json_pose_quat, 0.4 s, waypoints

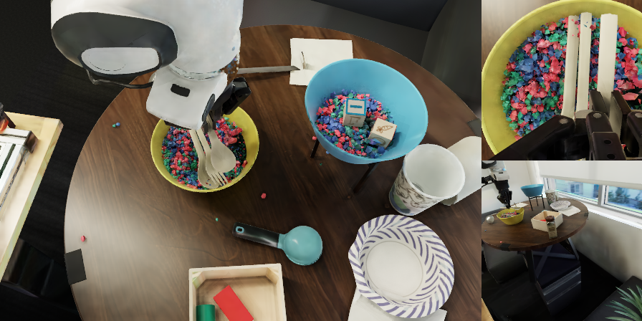R 496 224 102, -6 11 -99, 83 56 2, 10. Camera 606 -112 668, -8 44 -89, 98 17 0
{"arm": {"position": [0.496, 0.224, 0.102], "rotation": [0.051, -0.469, -0.881, -0.036], "gripper": 0.010}}

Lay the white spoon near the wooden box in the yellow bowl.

{"arm": {"position": [0.494, 0.226, 0.110], "rotation": [0.052, -0.491, -0.869, -0.028], "gripper": 0.000}}
